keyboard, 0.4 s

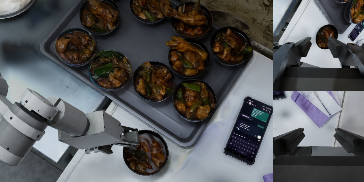R 353 865 -27, 1 100 3, 84 1 -54, 74. L -36 934 213, 32 95 3, 94 -32 10, 44. Camera 1043, 0 94 34, 100 0 0

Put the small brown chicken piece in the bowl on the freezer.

L> r11 w19 i4 e4 l1 z29
